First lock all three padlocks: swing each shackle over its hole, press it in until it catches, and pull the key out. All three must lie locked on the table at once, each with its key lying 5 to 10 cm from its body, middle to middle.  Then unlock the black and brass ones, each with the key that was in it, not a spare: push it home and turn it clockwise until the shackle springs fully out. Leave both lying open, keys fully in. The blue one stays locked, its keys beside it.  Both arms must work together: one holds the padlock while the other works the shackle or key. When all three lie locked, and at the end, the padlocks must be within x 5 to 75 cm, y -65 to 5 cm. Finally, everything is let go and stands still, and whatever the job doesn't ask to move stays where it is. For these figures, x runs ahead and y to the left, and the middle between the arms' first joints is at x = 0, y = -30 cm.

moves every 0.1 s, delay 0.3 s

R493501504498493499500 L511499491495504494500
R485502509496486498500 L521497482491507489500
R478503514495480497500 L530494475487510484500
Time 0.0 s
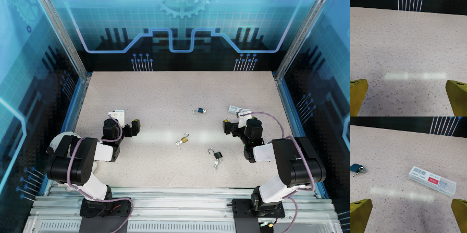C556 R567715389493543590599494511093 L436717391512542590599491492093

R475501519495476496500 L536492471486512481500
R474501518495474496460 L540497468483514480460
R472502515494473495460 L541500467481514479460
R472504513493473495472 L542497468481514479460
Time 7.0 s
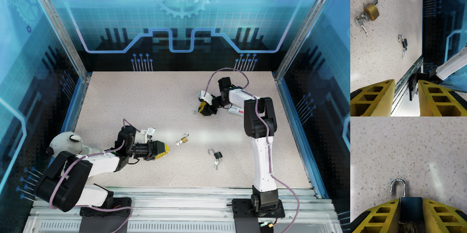C556 R526733414431571514521501598024 L488708345593534515535406495026

R501486498 L501501503500499499500
R501471498499499501490 L502501506
R500462498 L502501508499498499500
R496451490500495503490 L503501511499497498500
R490441485503491506490 L504500513500497497500
R489436488506491507490 L504498514501497497500
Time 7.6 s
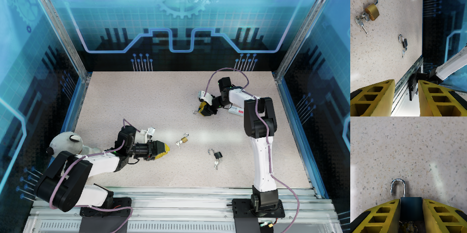C556 R526733414431572513520502598024 L488708345593534515535406495026

R482437481508489510490 L505497515501497497500
R477440474510488512490 L505495516502497497500
R475448469510488512490 L505496515502497497500
R474455465509487513490 L505497515501496497500
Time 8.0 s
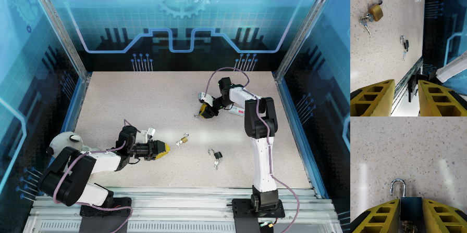C556 R526730407432573503517511598024 L488709346593534515534406499026

R474458468510487513490 L505498515501496497500
R476459473511489513490 L504498515501496497500
R475457474512489514490 L504497516501496497500
R473456475513489516490 L504497516501496496500
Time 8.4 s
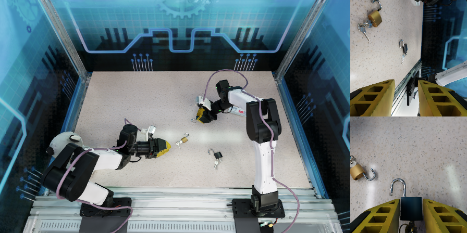C556 R521725394428570495507515599024 L489709349593533518533406500026

R474457477513489516490 L505497515501497497500
R474458476513489516490 L505497515501497497500
R474459476513489516490 L505496515502497497500
R475460477513489516490 L504497514502497497500
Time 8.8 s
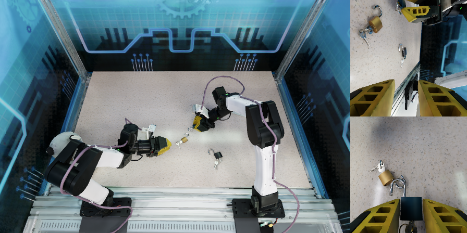C556 R515723381426566487498517599024 L490709351593532520532405503026

R479461488513492514490 L503499511501497497500
R481462492513493514490 L503499511501497497500
R483463494512494514490 L503498511502497497500
R484464493511494513490 L503498510502498498500
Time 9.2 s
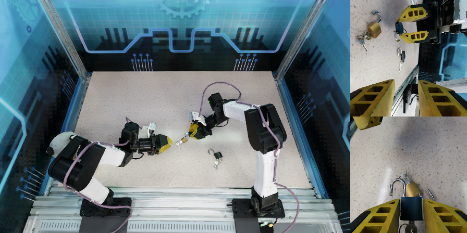C556 R510722370423561480488516598024 L491709354593531521531405503026

R484464494511494513490 L503497510502498498500
R485464496511494513490 L503498509502498498500
R486465498511495513490 L502499509
R487465499511495512490 L502500508
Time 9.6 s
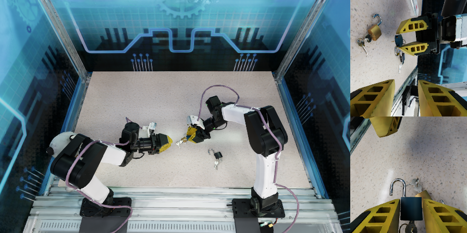C556 R507721365422559478484515597024 L491709355593530523529405504026

R487465499511495512490 L502500508
R487465499511495512490 L502499508
R488466500510496512490 L502499508
R489467502510497511490 L502499507
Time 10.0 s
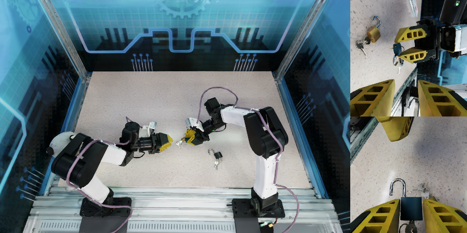C556 R506720362422557476481514597024 L492709356593529523529404504026

R490467505510497511490 L502500507
R490467506510497511490 L502500506
R490467507510498511490 L502500506
R490467507510498511490 L501499505
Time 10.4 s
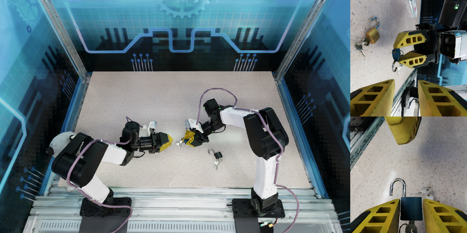C556 R505720360422557475479514597024 L492709356593529523529404504026

R492470506509498509490 L501498504
R494480504506498507490 L500498502
R497491502503499503490
R498498502
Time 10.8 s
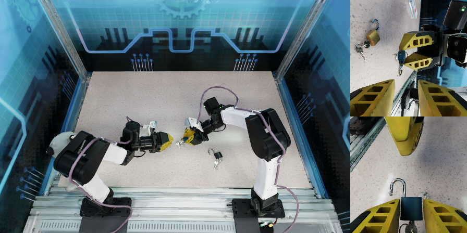C556 R504715361419554477478508597024 L492709357593528524528404504026

R499500502
R500500502
R500500502
R500500502
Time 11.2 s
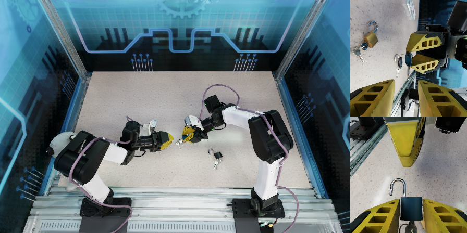C556 R503712362417551478476503597024 L492709358593527525528404503026

R500500502
R500500502
R500500502
R500500502
R500500502
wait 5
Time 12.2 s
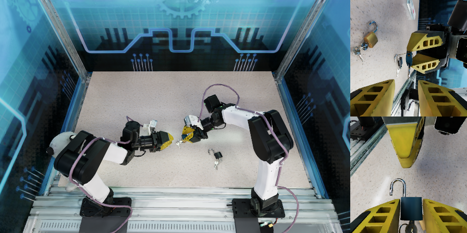C556 R502711362417551478476503597024 L492709358593527525528404503026

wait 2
L506501501
L512501503
L511500503
L514499503
L515499502
L517500502
L514498502
L513496503502500498500
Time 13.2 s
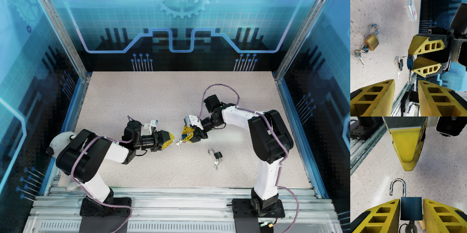C556 R502711362417551478476503597024 L494710359592529526529404504026

L513495504503501497500
L515496504503501497500
L515495504503501498500
L513493502503501498500
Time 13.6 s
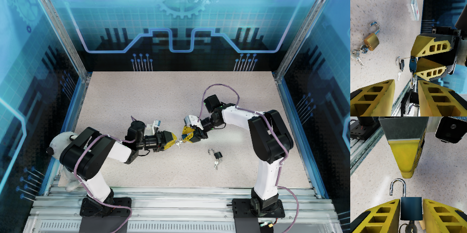C556 R502711362417551478476503597024 L496711359592530525529405506026

L510492502503501498489
L508494501503501498489
L507495500503501498494
L507495500503501498500
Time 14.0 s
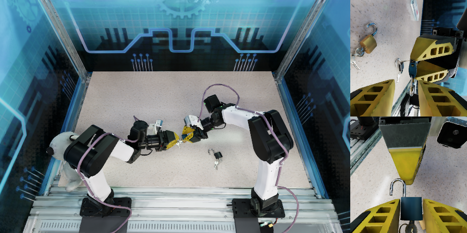C556 R502711362417551478476503597024 L499712360592530525529405506024

L507495499502501498500
L506495500
L504496501502501499493
L502498501501500499493
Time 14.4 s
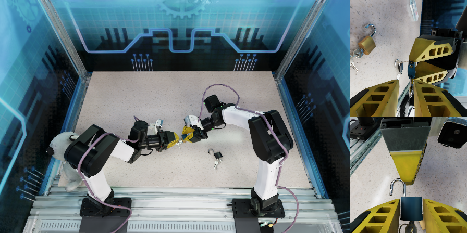C556 R502711362417552478476503597024 L499711360592529525529404505016

hold
hold
hold
hold
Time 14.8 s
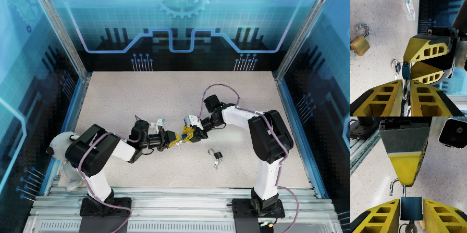C556 R502711362417552478476503597024 L501710361593527525527404503008

L499501499520506506500
L499501499541511511500
L499501499559516516500
L499501499568519519500
L499501499573520520500
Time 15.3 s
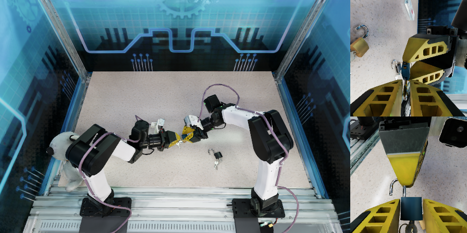C556 R502711362417552478476503597024 L501710361593527525529404495008

L499502499575520521500
L499502499576520521500
L498501500577520521500
L498501500577520521500
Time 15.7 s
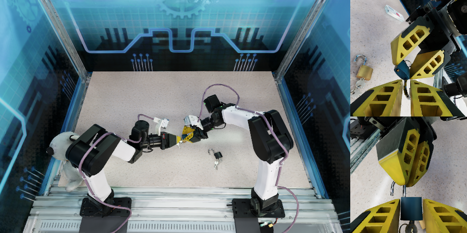C556 R502712362417552479476502597024 L501710361594525525535431437008

L498501500577520521500
L498501500577520521500
L498501500577520521500
L497501500577520521500
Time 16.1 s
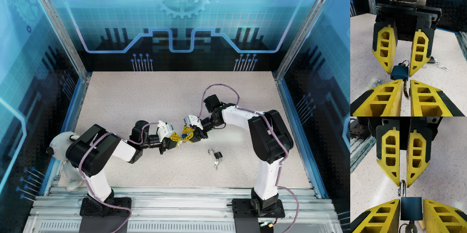C556 R502712362417552479476502597024 L501710360594524523526487404008

L497501500577520521500
L497501500577520521493
L497501500577520521493
R501501498 L497502500556514515500
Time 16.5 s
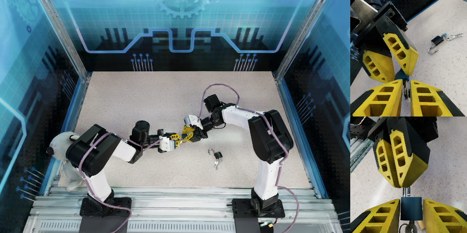C556 R502711363417552479476502597024 L501710360595525520499565424008

R501502498 L497502500535509510500
R501502497 L497502500519504506500
R500502497 L497502500510502504500
R500502498 L497502500506501502498
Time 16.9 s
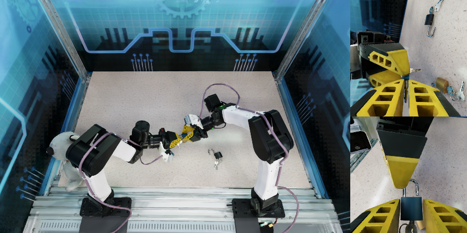C556 R502711363416551479476501597024 L501709360595526520479595475004

R500502498 L497502500503500502498
R500502498 L497502500
R500502498 L497501500
R500502498 L498501499
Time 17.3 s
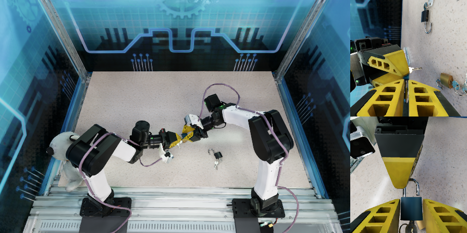C556 R502711363416551479476501597024 L501710360594527520475596492003

R500502498 L498501499
R501502498 L498501498
R501502498 L498501498
R501502498 L499501498
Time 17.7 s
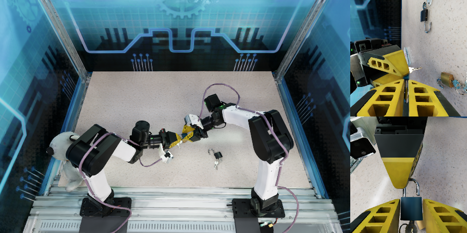C556 R502711363416551479476501597024 L501710360594527520474596494003

R501502498 L499501498
R501502499 L499501499
R501502499 L499501499
R501502499
R501502499 L500502499
R501502499
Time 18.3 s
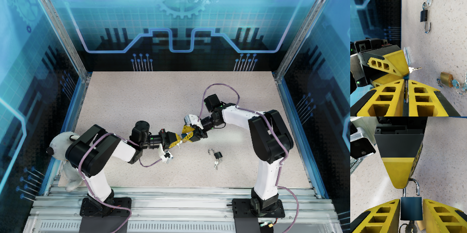C556 R502711363416551479476501597024 L501710360594527520474596493003

R502502499
R501502499
R501502499
R501502499
R501502499
R501502500
R499499498500499501490 L502502499503501501498
R497496497500498503490 L503502499506503501498
R493492495500497505490 L505502499506503501498
R490489494500496507490 L507502499505503501498
R487484492500495509490 L509503499504503501498
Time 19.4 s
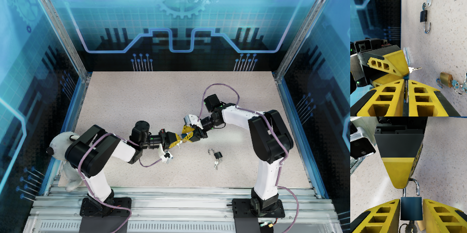C556 R502711363417551479476502597024 L501710360594527520474596493003

R484480490501493511490 L511503498504503501498
R481476488501492513490 L511503498508505502498
R479471487501491515490 L511502498512507502498
R477468485501490517490 L512502497506506501498
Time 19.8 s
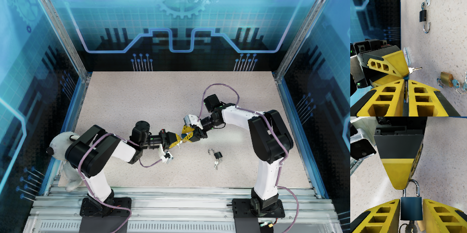C556 R502711362417551478476502597024 L501710360594527520473596495003

R476465484501489519490 L513502497499504499498
R474462483501488520490 L513502497494503498498
R472459482501488522490 L514502496490502497498
R470455480502486524490 L515502496495504498498
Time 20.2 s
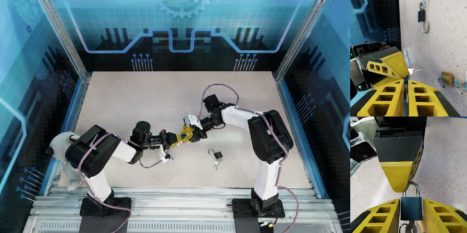C556 R501711362417551478475502597024 L502710359594528520472596499003

R468451478502485526490 L516502495502506500498
R468451478501485525490 L515502496508507501498
R468451478501485525490 L515501496511508502498
R469451478501485525490 L515502496506507501498
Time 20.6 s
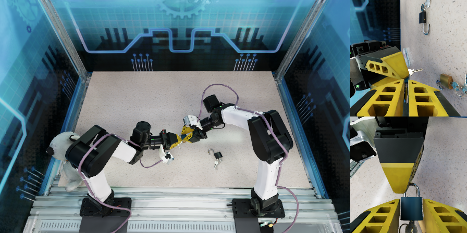C556 R501711362417551477475502597024 L502710359594528519473596495003

R468451478502485526490 L515501496500505499498
R468451479502485526490 L515502496496504498498
R468451479502485526490 L515501496493503498498
R472457481501487523490 L514501497497504498498
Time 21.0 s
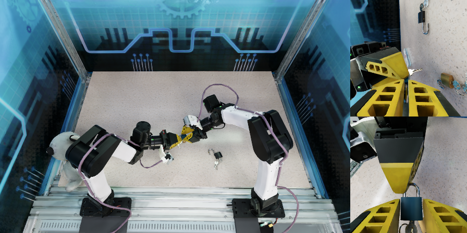C556 R501711362417551477475502597024 L502710359594528519472596498003

R475462484501489520490 L512501498503505500498
R482473490501492515490 L509501501504503500498
R488481495501495510490 L507501502504502500498
R488482496501495510490 L506501503503502500498
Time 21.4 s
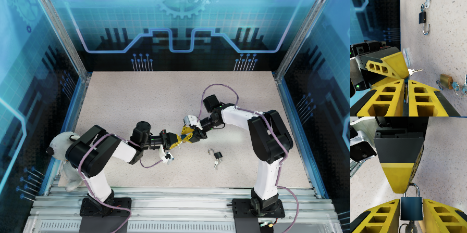C556 R501711362417551477475502597024 L502710359594528519473596495003

R493488498501497507490 L504501504503501500498
R497493500501499504490 L503501505503501500498
R500497502501500502490 L502501505503500500498
R502500503501501501490 L501501506503500500498
R504502504501501500490 L500501506503500500498
R504502504 L501501506503500500540
R503501504 L502501505504500500540
R502500504 L502501505503500500530
R500496507502501502490 L502501504503501500505
R499495508503501503490 L502501503503501500500
R498495508503501504490 L502500503
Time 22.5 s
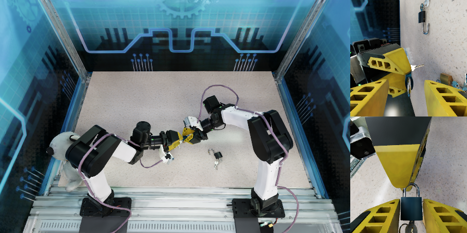C556 R502712361418553477475505597024 L502710359594528520472596496043

R497495507503500504490 L503497503
R497495507503500504490 L503495504503501498500
R498495506502500503490 L503494504482495493500
R498495506502500503490 L502494503460489487500
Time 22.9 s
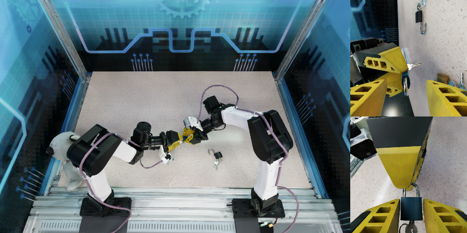C556 R503713360419553476476505597024 L502712359594529519471596496046

R498495505502500503490 L501495501441484483500
R498495505502500503490 L501496500431481480500
R498496505 L500496500426480479500
R499497504 L500496500424479478500
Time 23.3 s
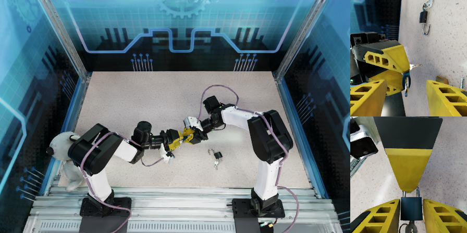C556 R503713360419553477475505597024 L502711360594528520474595485046

R499498503 L501496500423479478500
R499498502 L501496500423479478500
R499499502 L500496502441483489500
R499499502 L500496504460488501500
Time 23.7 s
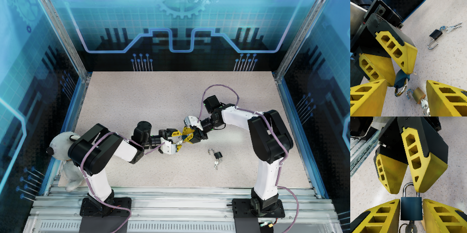C556 R502712361417552477475503597024 L502712360594527521497567426046

L499497505475493510500
L497497503482495516500
L494503499484496519500
L492510497485497522500
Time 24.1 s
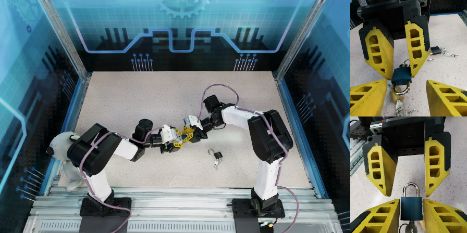C556 R502711362417551477475503597024 L503711362593530522519512403046

L491512494486498523500
L491511493488498524500
L491509492491498519500
R500499498 L490508491494498514500
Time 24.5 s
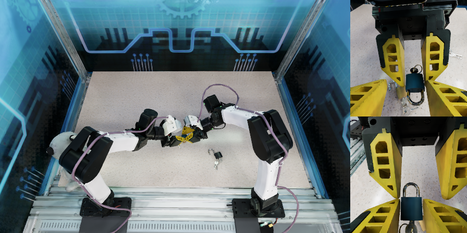C556 R502712362417551478475503597024 L503709366587545521521504402046

R499499498 L490508491496499509500
R499499498 L491506491496499507500
R499498497 L492504491497499506500
R500498498 L495501493498500504500
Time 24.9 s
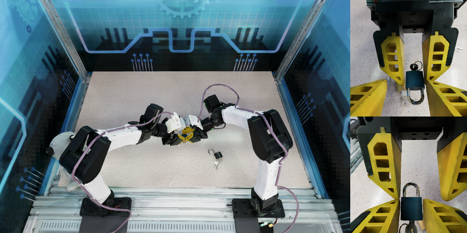C556 R502712362417552478476502597024 L503710366580557518522500402046

R500498498 L498497494
L500494495
L502493497
L502495499
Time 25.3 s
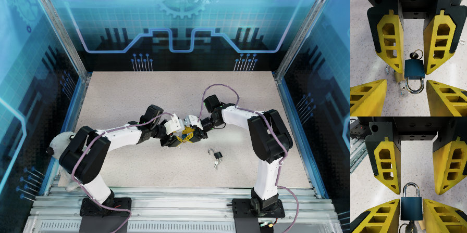C556 R502712362417551478476502597024 L500713365576563518524499403046

L502498500
L502499501
hold
L502499501
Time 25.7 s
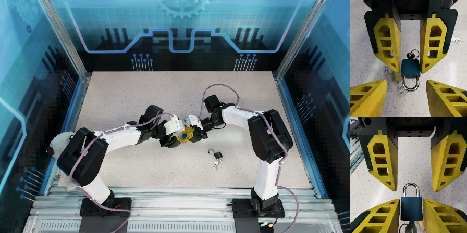C556 R502712362417551478476502597024 L500712364575563517523499403046

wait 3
L502501497499499498500
L503503495498499498500
L503503495498498498500
L501503497
L499503498
L498504499
L498504499
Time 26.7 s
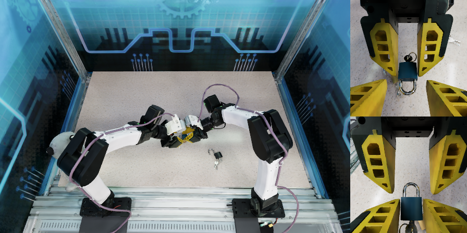C556 R502712362417551478476502597024 L502711363576563517522499403046

L498504499
L498504498
L498504498
L499501499
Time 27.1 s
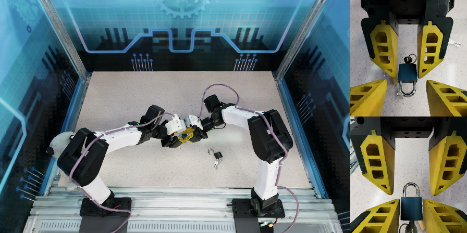C556 R502711362417551478476502597024 L502711364576562517523498403046

hold
hold
hold
hold
